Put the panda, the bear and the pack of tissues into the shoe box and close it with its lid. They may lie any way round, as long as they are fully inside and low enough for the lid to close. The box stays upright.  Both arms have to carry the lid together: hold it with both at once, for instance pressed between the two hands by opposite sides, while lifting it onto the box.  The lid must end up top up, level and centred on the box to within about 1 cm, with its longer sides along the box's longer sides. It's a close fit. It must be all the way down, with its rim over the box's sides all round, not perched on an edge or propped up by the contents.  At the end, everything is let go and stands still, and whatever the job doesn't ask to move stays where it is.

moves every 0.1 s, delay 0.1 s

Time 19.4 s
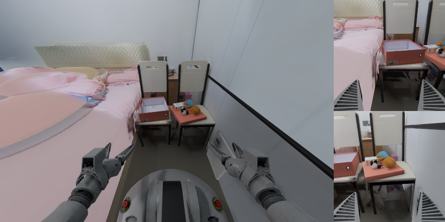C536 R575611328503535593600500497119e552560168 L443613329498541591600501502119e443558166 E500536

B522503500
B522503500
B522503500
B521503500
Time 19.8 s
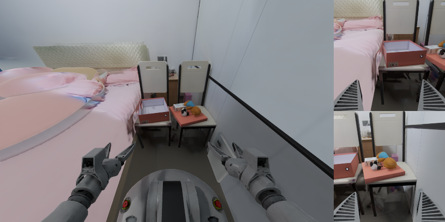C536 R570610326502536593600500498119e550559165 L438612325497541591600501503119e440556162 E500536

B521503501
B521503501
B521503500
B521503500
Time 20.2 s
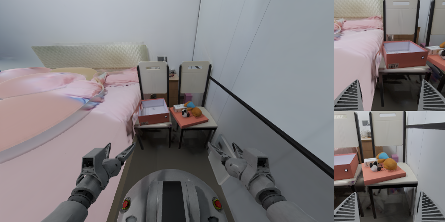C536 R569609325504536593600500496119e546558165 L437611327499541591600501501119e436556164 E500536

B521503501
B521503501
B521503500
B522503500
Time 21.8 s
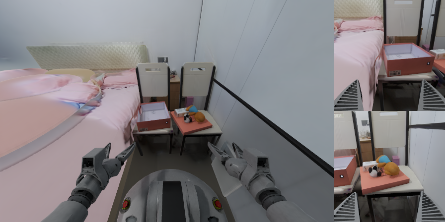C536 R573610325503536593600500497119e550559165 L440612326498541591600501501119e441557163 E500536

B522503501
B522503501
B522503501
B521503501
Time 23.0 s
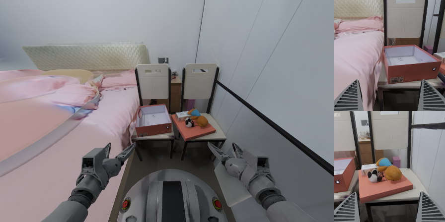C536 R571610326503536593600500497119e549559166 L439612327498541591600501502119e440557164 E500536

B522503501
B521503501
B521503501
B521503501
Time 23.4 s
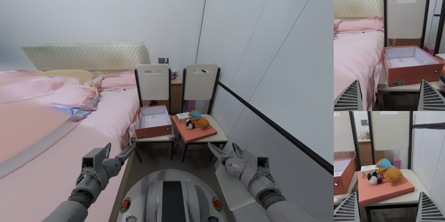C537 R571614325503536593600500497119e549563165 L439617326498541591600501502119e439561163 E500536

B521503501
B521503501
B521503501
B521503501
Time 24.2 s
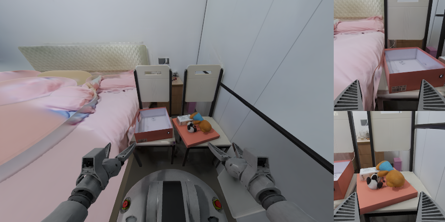C536 R574606326503536593600500497119e553555165 L442608326498541591600501502119e444553163 E500536

B521504501
B521503501
B521503501
B521503501
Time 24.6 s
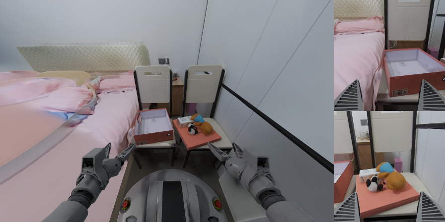C536 R575609324502536593600500497119e553558163 L443612324498541591600501502119e444556161 E500536

B521503501
B521503501
B521503501
B521503501
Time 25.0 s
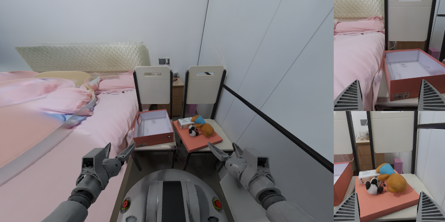C536 R573609325503536593600500497119e550558165 L440612327499541591600501501119e441556164 E500536

B522503501
B522503501
B522503501
B522503501
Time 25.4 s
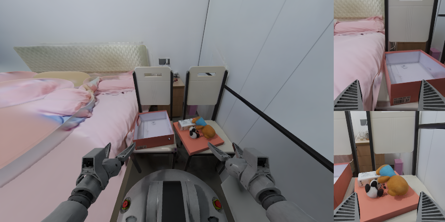C536 R572613326503536593600500497119e550562166 L440615327498541591600501501119e440560164 E500536

B521503501
B521503501
B521503501
B521503501
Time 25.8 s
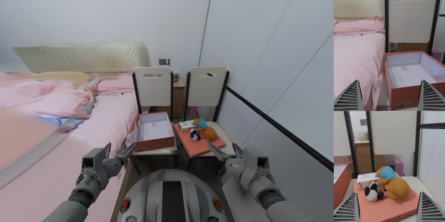C536 R569609325503536593600500497119e547558165 L436611326498541591600501502119e438556162 E500536

B521503500
B521503500
B521503501
B522503501
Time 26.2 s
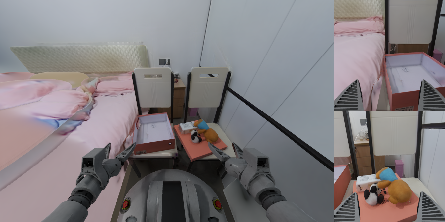C536 R569606325504536593600500495119e544555165 L437608328500541591600501500119e435552165 E500536

B517503501
B512502500
B507502500
hold
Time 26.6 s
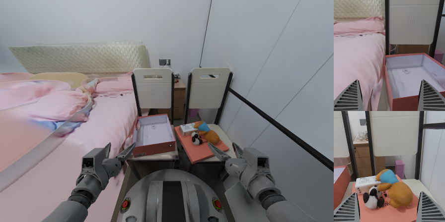C536 R571608326504536593600500496119e548558166 L439611328499541591600501501119e438555164 E500536

hold
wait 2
R501503507499498500500
R501505514498496500500
R501506530498492499500
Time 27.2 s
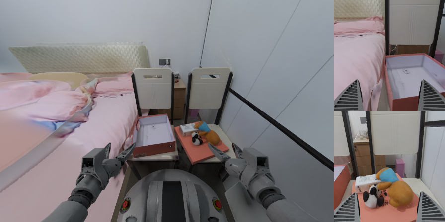C536 R572610327502537593600500498119e550562168 L439611328499541591600501501119e438555164 E500536

R502509543498489499500
R502509550497487499500
R502509552497487498500
R503508554498487498500
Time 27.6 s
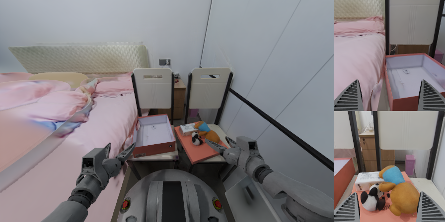C536 R572616341488543589599499514119e563586185 L439611328499541591600501501119e438555164 E500536

R505509553497487498500
R506508552497487497500
R507508551497487497500
R506505539498491498500
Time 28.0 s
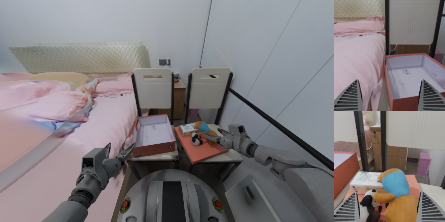C536 R574623361472549583595499532119e582599212 L439611328499541591600501501119e438555164 E500536

R504501528499494499500
R500500514499497500500
R500497507
R498499502
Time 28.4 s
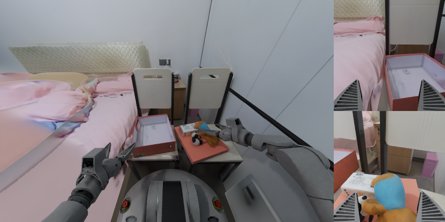C536 R575624370467551580592498539119e590600225 L439611328499541591600501501119e438555164 E500536

R498500501
hold
hold
hold
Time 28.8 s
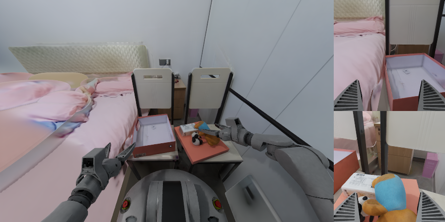C536 R575624370467551580592498539119e590600225 L439611328499541591600501501119e438555164 E500536

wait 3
R499503503
R497506507499499499500
R495511514498499498500
R495516520497499498500
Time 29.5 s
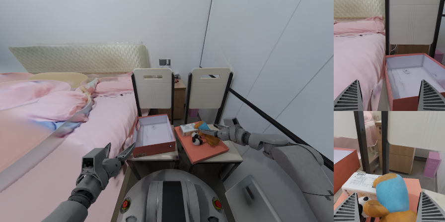C536 R573626372466552578592499540119e591600228 L439611328499541591600501501119e438555164 E500536

R495517522497500498500
R496516524497500497500
R496513521498500498500
R499509519499500498500
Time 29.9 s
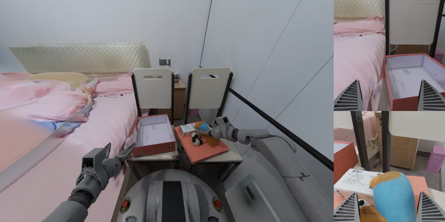C536 R569634380466557575591499541119e591601237 L439611328499541591600501501119e438555164 E500536

R499506512
R501501508
R501500505501500500460
R501499503501500500460
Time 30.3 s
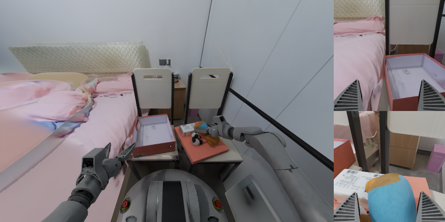C536 R568637384467558574591499542109e591601241 L439611328499541591600501501119e438555164 E500536

R501499501501500499460
R500499501500500500463
R500499501500500500467
R500499500500500500467
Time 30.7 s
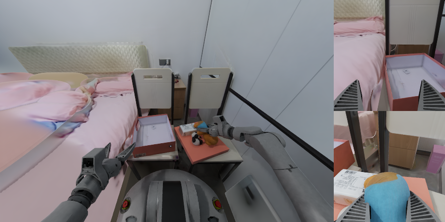C536 R569637384467558575591498541074e590601241 L439611328499541591600501501119e438555164 E500536

R500500500500500500467
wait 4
R500490500502501500490 L500498500501501499500
R500481500504502501490 L499496499501502497500
R502464500506505502490 L498493497502504494500
R500451499508506504490 L498489497504506492500
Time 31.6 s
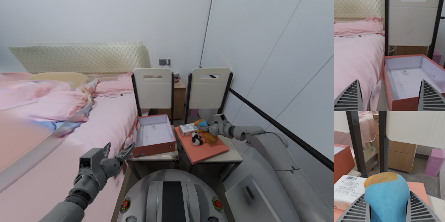C536 R569630385468555578592497539074e589602241 L439609327502540592600497498119e438554164 E500536

R484449500509503505490 L498489498505507492500e487492499
R472455501508501504490 L497489499505507492500e483496501
R457471504504494502490 L499488500505508491500
R444485507501488501490 L499487501505508490500
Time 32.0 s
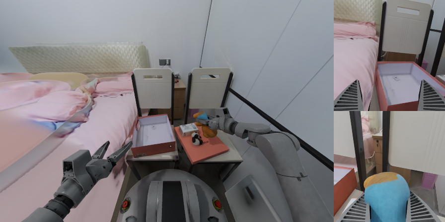C536 R561612385468544584593498537074e584604241 L438605326516532593598485488119e434552164 E500536

R444492510501487500490 L498488503505508490500
R445495510501487500490 L498489504506509491500
R445495511500487500490 L498488507504507492500
R445495512500487499490 L497486510501505492500
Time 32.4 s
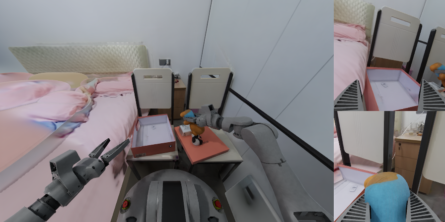C536 R536611388452544576584498554074e584603250 L437600327531523592593473476119e428555166 E500536

R446494512501488499490 L498487515497503494500
R447494512501488500490 L498488520495502496500
R447494513501488500490 L500488526495502497500
R447493514501488499490 L501490529494501497500
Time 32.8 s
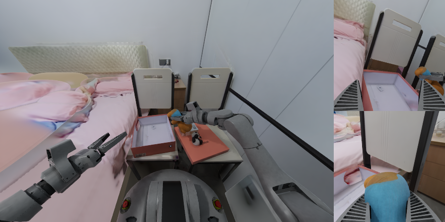C536 R512612391439545565572499569074e582601263 L435595334535524590590464475119e419559172 E500536

R446492514501488500490e491486539 L501491530495501497500
R446491515501488500490 L502492530495502498500
R445492514501487500490 L499493530495501498500
R444491514502487500490 L499492529495501498500
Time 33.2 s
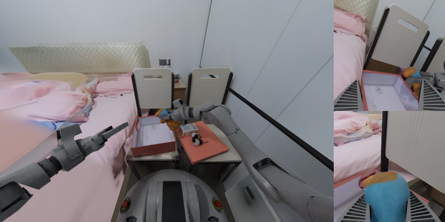C536 R488612394428547552558499581073e577596278 L435592345537530588588457478119e407565183 E500536

R446497515501487500490 L498492529495501498500
R447502514501486500490 L497492530495501498500
R462513514500491497490 L497491531495501498500
R475522513498495493490 L497491532495501498500
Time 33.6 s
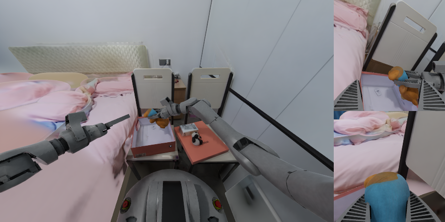C536 R467616398421548537542498591073e568588292 L434590356539535585585451481119e395568198 E500536

R487529509497497491490 L498491532495501498500
R494529509498498492490 L497490533495501498500
R498533507497499492490 L497490533495501497500
R500534505497499492490 L496491533495500498500
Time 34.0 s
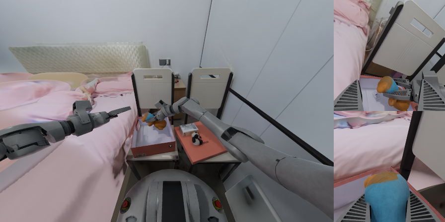C536 R462629401426559531537498593073e559582299 L433587369542540582582445485119e385564215 E500536

R499534505497498492490 L495490534494500498500
R499535506497498492490 L495488535495500497500
R499527506499499495490 L493487535495500498500
R498520504500500497490 L493487533495500498500
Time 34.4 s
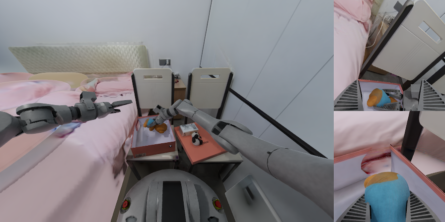C536 R462646402433569526535498594073e551577302 L432585383545546576579439490119e378554233 E500536

R499513502 L493487526497500499500
R499506502 L495489519499500500500
R500502502500500500526 L499492510
R500501501500500500526 L499494504e500502504
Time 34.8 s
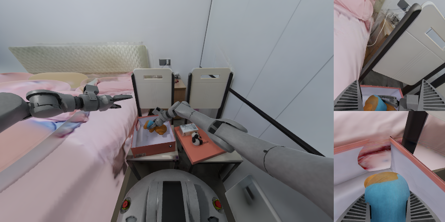C536 R462650402434570526535498594074e547576302 L431583390545548575578438492119e376546242 E500536

R500500501500500500522 L501498501e501505501
hold
hold
hold
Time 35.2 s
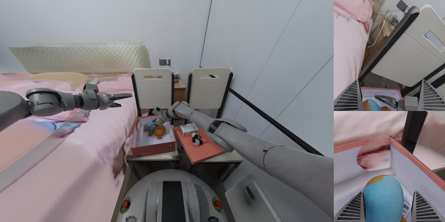C536 R462650403434570526535498594096e547575303 L431581391546548575578438492119e376546243 E500536

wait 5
R502494499501500501500
R505488498501500502500
R514479495501500504500
R519471493501500506500
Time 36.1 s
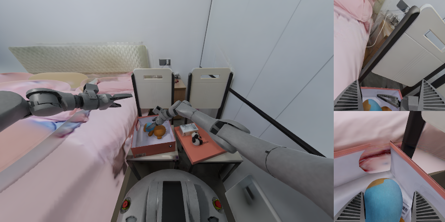C536 R462645402432568527534497594097e552577302 L431582391546548575578438492119e376546243 E500536

R524473487501503506460
R525477482501505506460
R526485472502509505460
R527491466502512505460
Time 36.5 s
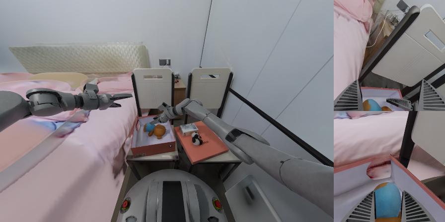C536 R471630397428560535541496591044e567587291 L431582391546548575578438492119e376546243 E500536

R529494455501513505460
R531494451501515506481
R535492451502515508500
R537491452503515509500
